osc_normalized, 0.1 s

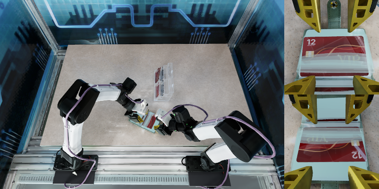R 197 -82 20, 33 70 -64, 91 -43 0, 41. L 235 -7 22, -31 -66 -68, -90 43 -1, 45. Camera -169 -12 933, 51 1 -86, 1 -100 -1

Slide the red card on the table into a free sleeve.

[0.000, 0.000, 0.000, 0.000, 0.000, 0.000, 0.11, 0.000, 0.000, 0.000, 0.000, 0.000, 0.000, 0.06]
